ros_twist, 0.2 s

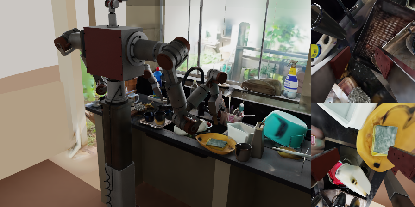R 411 -453 164, 20 -9 -97, -96 -23 -18, 83. L 599 119 132, 49 -13 -86, -66 -70 -27, 42. Base. Camera -1129 -1172 867, 74 58 -34, 62 -79 0

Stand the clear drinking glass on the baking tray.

right_twist: {linear: {x: 0.000, y: 0.000, z: 0.000}, angular: {x: 0.00, y: 0.00, z: 0.00}}
right_gripper: {position: 0.084}
left_twist: {linear: {x: 0.317, y: 0.120, z: -0.011}, angular: {x: -0.59, y: 0.18, z: 0.74}}
left_gripper: {position: 0.042}
cmd_vel: {linear: {x: 0.000, y: 0.000}, angular: {z: 0.00}}
